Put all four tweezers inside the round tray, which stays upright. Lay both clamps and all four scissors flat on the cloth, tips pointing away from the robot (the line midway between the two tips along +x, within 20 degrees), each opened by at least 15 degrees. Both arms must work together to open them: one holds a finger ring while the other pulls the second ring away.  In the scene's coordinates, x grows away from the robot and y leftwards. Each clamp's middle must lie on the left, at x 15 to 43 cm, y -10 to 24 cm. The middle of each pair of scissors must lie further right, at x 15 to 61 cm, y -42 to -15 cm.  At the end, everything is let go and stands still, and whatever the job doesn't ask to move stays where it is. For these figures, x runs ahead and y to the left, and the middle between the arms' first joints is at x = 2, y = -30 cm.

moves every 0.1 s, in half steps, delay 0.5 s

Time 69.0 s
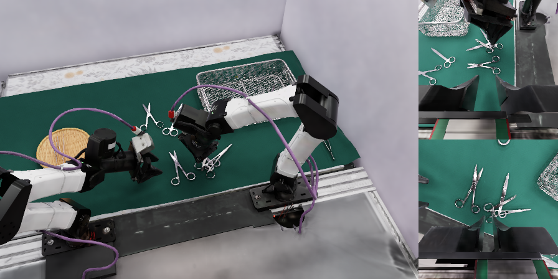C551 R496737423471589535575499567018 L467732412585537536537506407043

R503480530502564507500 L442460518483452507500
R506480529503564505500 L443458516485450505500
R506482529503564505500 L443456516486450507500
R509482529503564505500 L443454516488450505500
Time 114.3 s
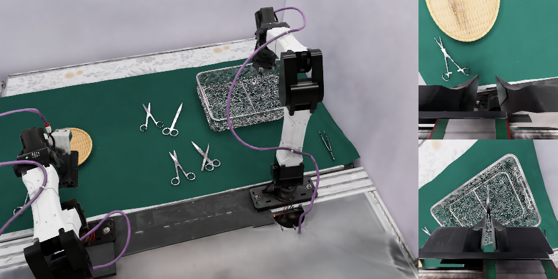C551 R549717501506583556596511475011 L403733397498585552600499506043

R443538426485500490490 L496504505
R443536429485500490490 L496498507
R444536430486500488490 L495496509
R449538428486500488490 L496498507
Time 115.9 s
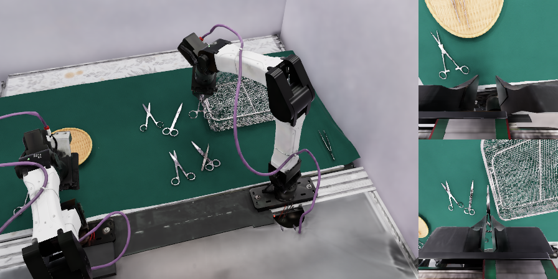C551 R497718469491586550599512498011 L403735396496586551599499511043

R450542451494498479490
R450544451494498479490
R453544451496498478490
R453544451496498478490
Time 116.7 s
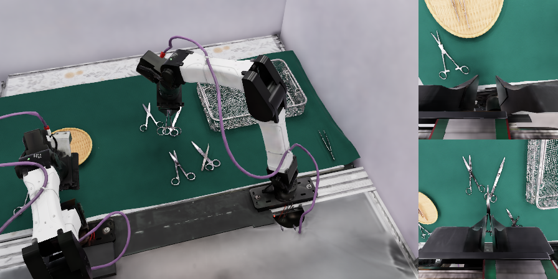C551 R471720454485588546599513508011 L403735396496586551599499510043

R456550450498496475490
R459552450497496473490
R460562452498494472490
R466574454498494472490
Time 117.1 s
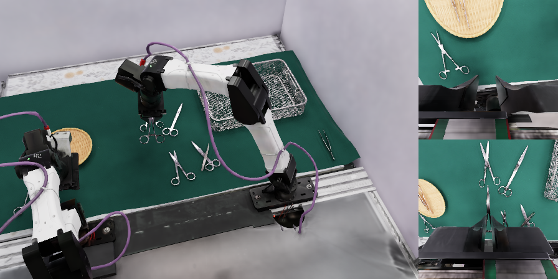C551 R458720446483588543598513513011 L403735396496586551599499510043

R473584455500494470490
R485602463500498470490
R497612470500500473490
R510614480500502473490
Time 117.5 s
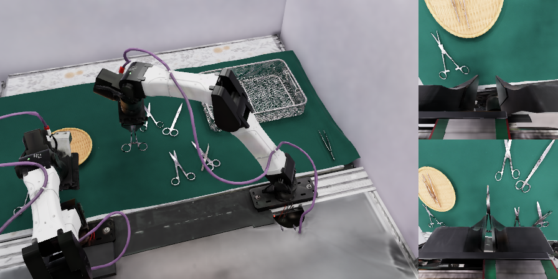C551 R444721439480589541597514518011 L403735396496586551599499510043

R515600489501504477490
R515594495503504481490
R517594496503504481490
R521592497504504480490
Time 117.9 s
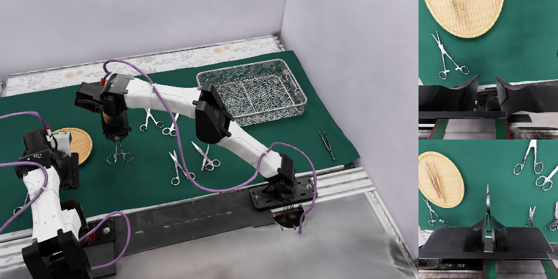C551 R434727432480590539597512523011 L403735396496586551599499510043

R520582499505504483490
R523578499505502483490
R525580498504502480490
R527574500503502481490
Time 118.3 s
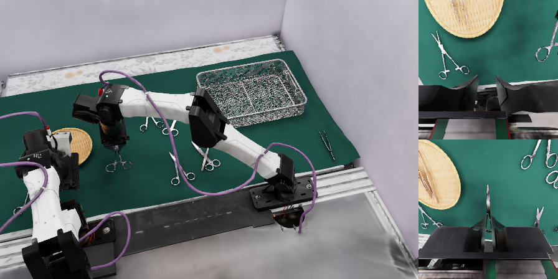C551 R432734430482591538597509523011 L403735396496586551599499510043

R524566500505502483490
R527570500503502481490
R528568498504502480490
R528562498503502481490
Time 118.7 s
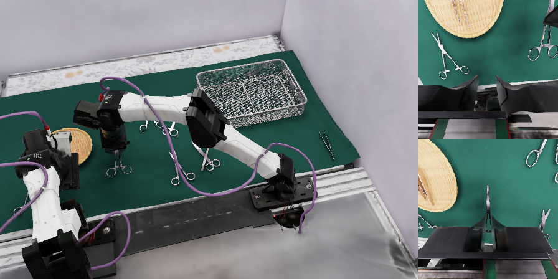C551 R432739430483591538597509522011 L403735396496586551599499510043

R530562500504502480490
R533562499503502479490
R533560499503502479490
R533560499504502480490
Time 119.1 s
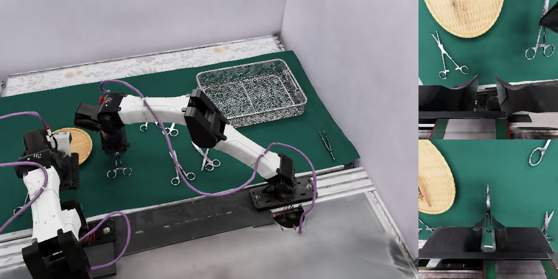C551 R431741430482591538597510522011 L403735396496586550599499510043

R533560499504502480490
R531556498504502480514
R520538499502502486513
R513516501502502491511
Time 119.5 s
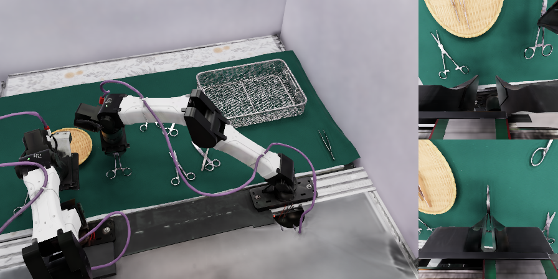C551 R431742430481590538597510522011 L403735396496586550599499510043

R509496502
R509496502
R504494501
R504496501
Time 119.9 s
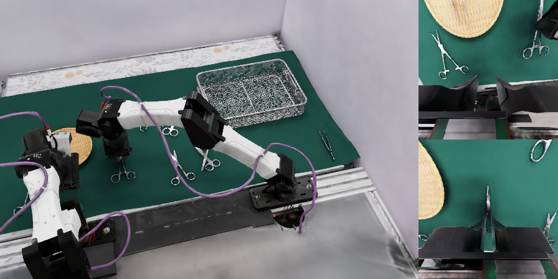C551 R433748429487591539597504522017 L403735396496586550599499510043

R504496501
R502494501
R502494501
R499496502
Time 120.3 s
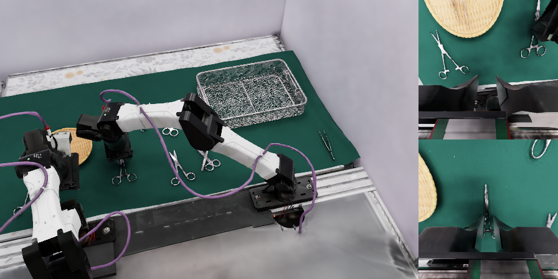C551 R434750429489591540598502522023 L403735396496586550599499510043

R494496500
R493496502
R493496502
R493496502
R493496502
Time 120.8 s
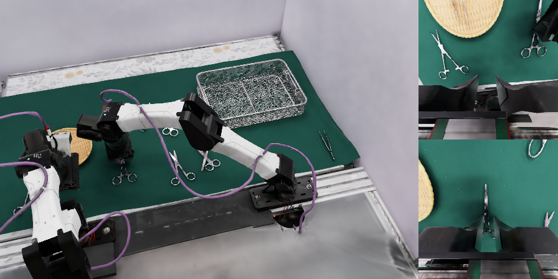C551 R436750429491591540598500521023 L403735396496586550599499510043

R492496501
R492496501
R493496499
R496500499
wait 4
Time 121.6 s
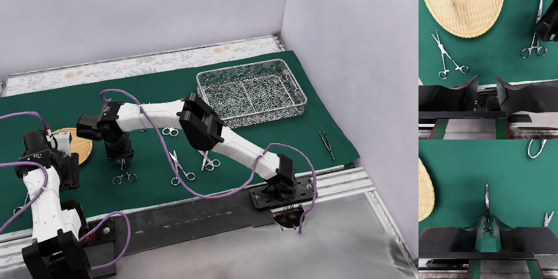C551 R435749429491591540598500521023 L403735396496586550599499510043

hold
hold
R497480500499500504500
R493456502502500510500
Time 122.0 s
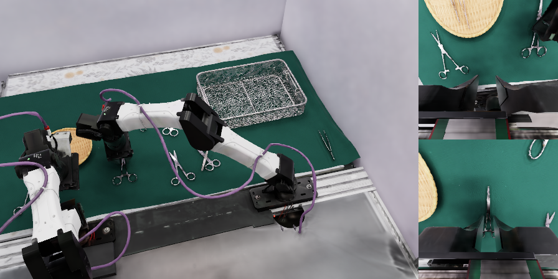C551 R435749429490591540598501521023 L403735396496586550599499510043

R493430496505494518500
R492404488510490525500
R496402486519476524500
R488406484526464525500
R490432481531456522505
R496458480534452519505
R499468483534452519506
R496462486536450523500
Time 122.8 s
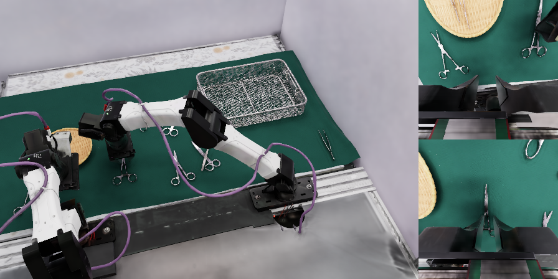C551 R436746429487590541597503523023 L403735396496586550599499510043

R489450485535450530500
R488444484533450535500
R485442481532450536505
R483444480531450538505
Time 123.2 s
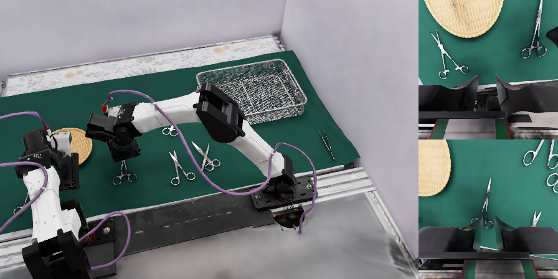C551 R439741425474585546591505542028 L403735396496586550599499510043

R484446478529450539506
R484448476528450541500
R483448471525448544500 L504502511
R477448469521446545500 L510504522
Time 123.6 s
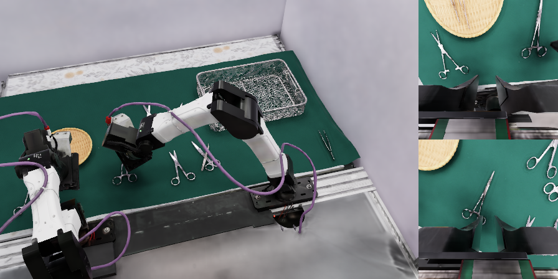C551 R445742421458577548578503563030 L403735396496586550599499510043

R474448469517446547500 L524510545
R471446469516448546500 L534514567
R467442474511456542500 L528512568504490501500
R469442475510460540505 L537514564509484502500
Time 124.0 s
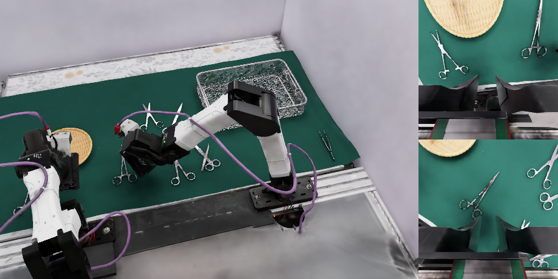C551 R449741420441566547563500578037 L403735396496586550599499510043

R474444478508464539505 L544512560511480502500
R484452478505466537500 L558512559511482502500
R483454480505474531500 L538512544510482501500
R482460481503480527500 L532510531509478502500
